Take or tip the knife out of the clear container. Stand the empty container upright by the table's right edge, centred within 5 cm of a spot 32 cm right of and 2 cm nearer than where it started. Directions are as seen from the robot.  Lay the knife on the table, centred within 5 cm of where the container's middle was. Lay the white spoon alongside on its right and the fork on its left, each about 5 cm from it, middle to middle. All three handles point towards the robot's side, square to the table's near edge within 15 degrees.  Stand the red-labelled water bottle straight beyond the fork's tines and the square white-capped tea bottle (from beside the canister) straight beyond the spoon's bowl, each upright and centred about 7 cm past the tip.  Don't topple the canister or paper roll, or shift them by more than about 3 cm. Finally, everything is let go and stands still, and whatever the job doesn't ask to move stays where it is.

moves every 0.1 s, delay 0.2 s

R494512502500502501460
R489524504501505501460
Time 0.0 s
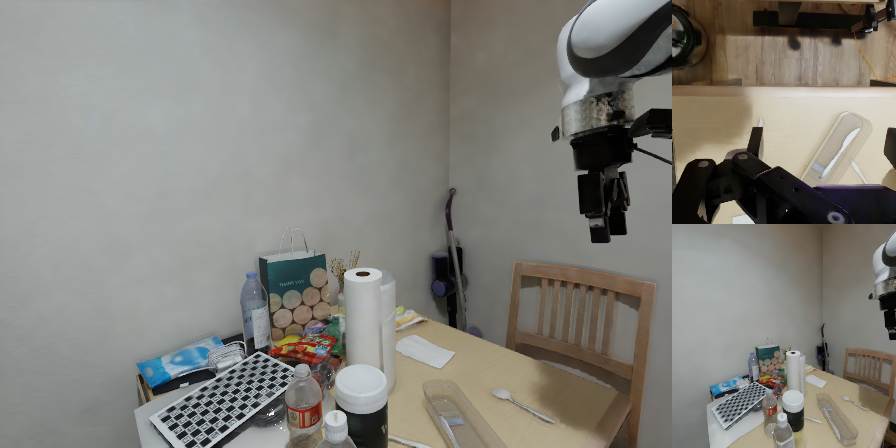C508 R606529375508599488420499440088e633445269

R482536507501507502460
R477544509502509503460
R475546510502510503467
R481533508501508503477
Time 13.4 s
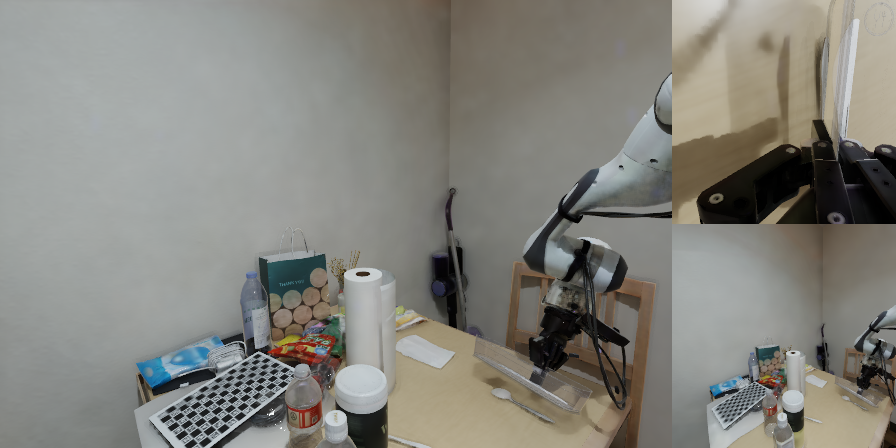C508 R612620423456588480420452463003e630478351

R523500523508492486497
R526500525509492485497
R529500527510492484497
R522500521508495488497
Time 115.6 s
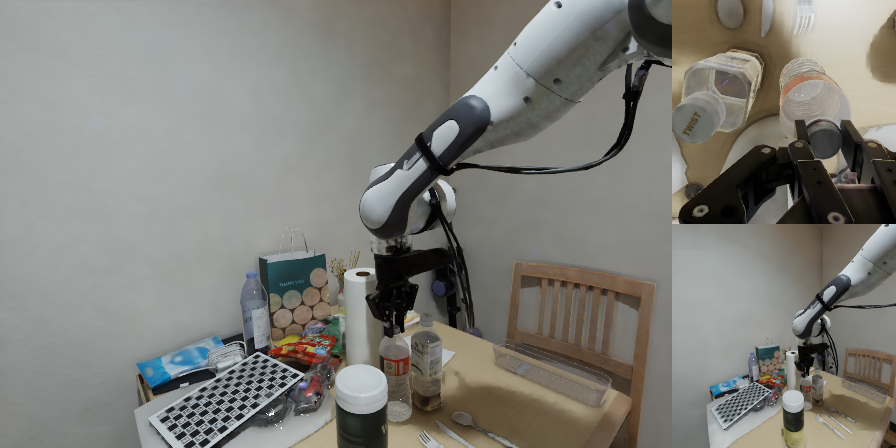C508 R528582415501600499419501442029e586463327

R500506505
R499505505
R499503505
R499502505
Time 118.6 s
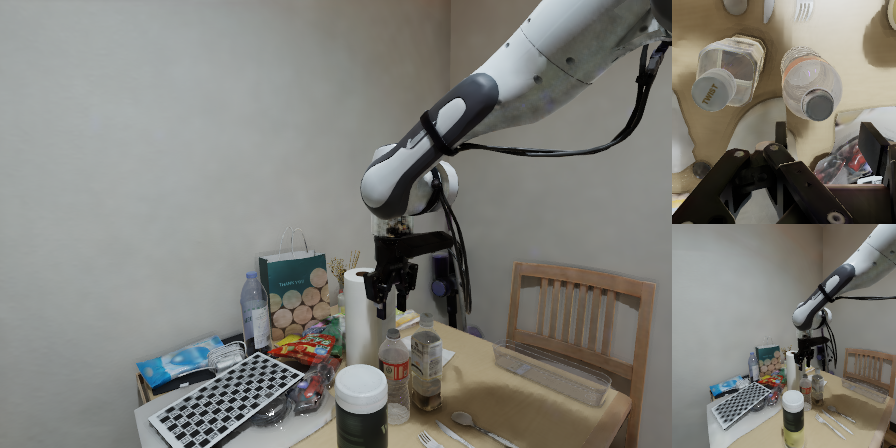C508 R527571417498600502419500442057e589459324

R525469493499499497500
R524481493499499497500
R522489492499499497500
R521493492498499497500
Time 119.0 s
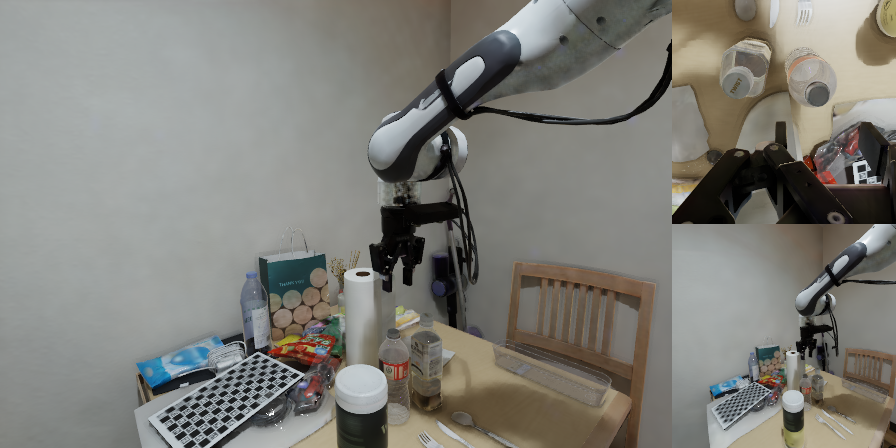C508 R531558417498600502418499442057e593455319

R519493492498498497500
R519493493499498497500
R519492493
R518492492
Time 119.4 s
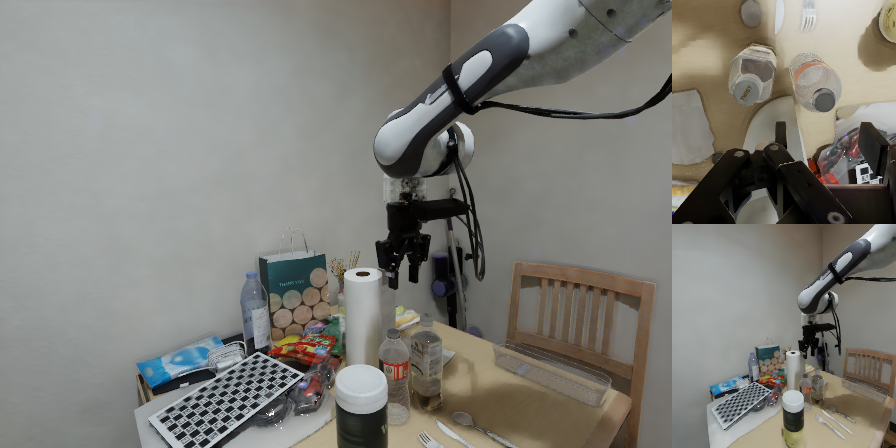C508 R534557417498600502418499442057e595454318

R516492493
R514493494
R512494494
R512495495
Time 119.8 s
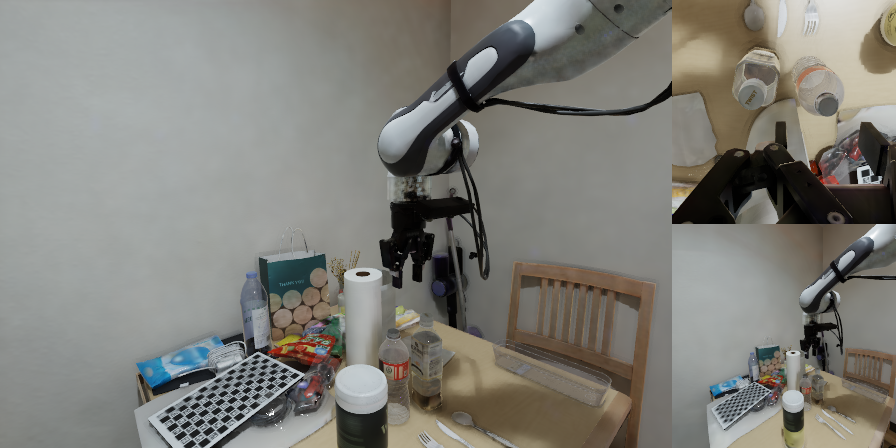C508 R536556416498600501418499442057e596453317

R512495495
R510495496
R507495496
R502497497
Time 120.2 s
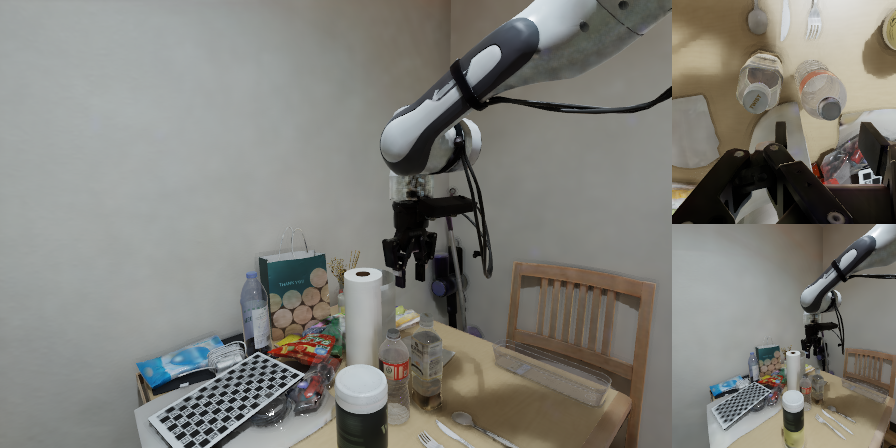C508 R538555415499600501419500442057e596453316

R500499498
R498501499
R499502501
R499502501
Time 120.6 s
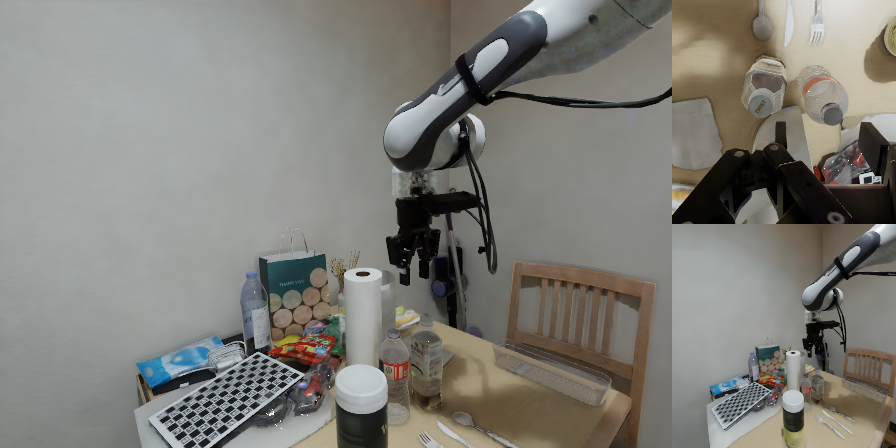C508 R539554414500600501419501441057e597452315

R499501502
R499501502
R499501502
R499501502
R499501502
R499501502
R499501502
R498501502
R498501502
R498501502
R498501502
R498500502
R498500502
R498499502
R498499502
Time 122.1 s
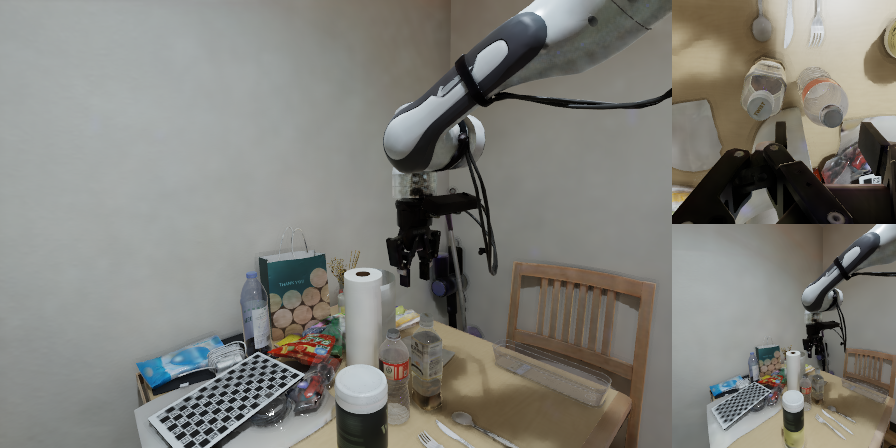C508 R539555414501600501419501441057e597452316

hold
hold
hold
hold
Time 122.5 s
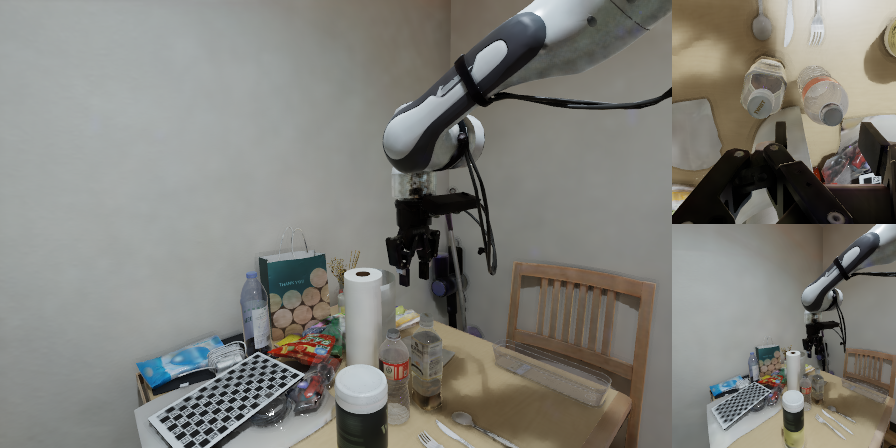C508 R539554414500600501419501441057e597452316

done
